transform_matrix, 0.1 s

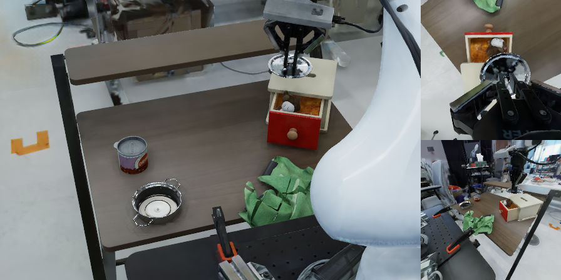R 683 -99 186, 2 2 -100, 44 90 3, 17. Camera -364 319 898, 74 -17 -65, -22 -98 0
matrix: -0.897 0.442 0.019 0.683 0.442 0.897 0.024 -0.099 -0.006 0.030 -1.000 0.186; gripper: 0.017

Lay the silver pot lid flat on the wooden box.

matrix: -0.897 0.442 0.003 0.722 0.442 0.897 0.001 -0.143 -0.002 0.002 -1.000 0.171; gripper: 0.000
